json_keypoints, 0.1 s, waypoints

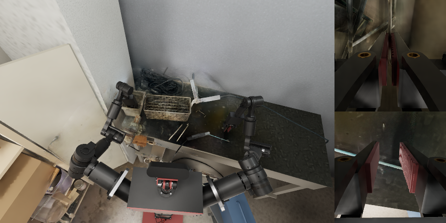R 438 -429 92, -2 3 -100, -2 -100 -2, 25. L 584 295 40, 10 -15 -98, -1 -99 15, 3. Camera -187 6 1314, 52 2 -85, 7 -100 2
{"right": {"points": [441.2, -432.3, 212.0, 438.7, -406.9, 92.6, 437.9, -451.6, 91.5]}, "left": {"points": [572.6, 313.6, 158.0, 584.3, 283.9, 41.7, 584.5, 307.0, 38.2]}}

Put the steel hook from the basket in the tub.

{"right": {"points": [441.4, -432.2, 211.9, 439.1, -407.0, 92.5, 438.5, -451.2, 91.4]}, "left": {"points": [571.8, 313.0, 148.5, 583.8, 285.4, 31.9, 584.0, 305.2, 29.0]}}
